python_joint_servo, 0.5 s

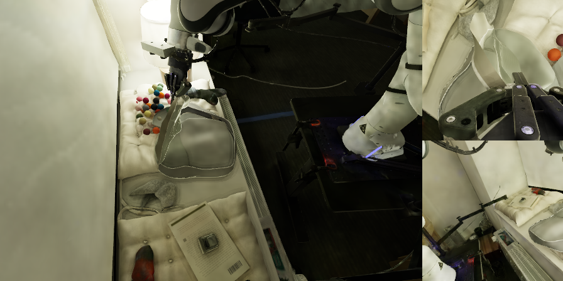R joints -20 31 7 -88 34 122 113, 730 -68 237, 24 48 -85, 59 -76 -26, 0. Camera 632 432 756, -3 -55 -84, -100 5 0
arm.servo_j([-0.342, 0.547, 0.118, -1.533, 0.594, 2.125, 1.974])
arm.gripper.move(0.000)

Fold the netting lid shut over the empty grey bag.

arm.servo_j([-0.157, 0.329, 0.024, -1.913, 0.301, 2.318, 2.233])
